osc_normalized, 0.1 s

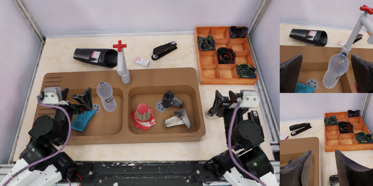R 217 -289 273, 100 -4 6, -3 -100 -8, 42. L 235 226 285, 99 -11 7, -12 -97 21, 86. Camera -167 -31 964, 49 4 -87, 0 -100 -5

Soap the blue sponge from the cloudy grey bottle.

[-0.012, 0.022, -0.029, -0.014, 0.035, 0.006, 0.03, -0.002, -0.042, -0.043, -0.007, 0.007, 0.004, -1.00]
